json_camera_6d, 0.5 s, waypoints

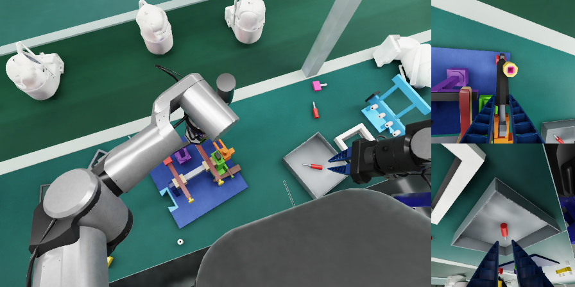R 336 61 847, -49 18 85, -23 92 -33, 19. L -15 -31 816, -1 12 99, 80 -60 8, 20. Camera 878, 0 -33 -94
{"right": {"position": [0.336, 0.061, 0.847], "rotation": [0.844, 0.351, 0.405, -0.225, 0.918, -0.325], "gripper": 0.019}, "left": {"position": [-0.015, -0.031, 0.816], "rotation": [-0.606, -0.790, 0.094, 0.795, -0.601, 0.078], "gripper": 0.020}}

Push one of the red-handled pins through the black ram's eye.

{"right": {"position": [0.336, 0.061, 0.847], "rotation": [0.844, 0.352, 0.405, -0.226, 0.918, -0.326], "gripper": 0.019}, "left": {"position": [-0.015, -0.033, 0.825], "rotation": [-0.600, -0.798, 0.064, 0.799, -0.593, 0.102], "gripper": 0.000}}
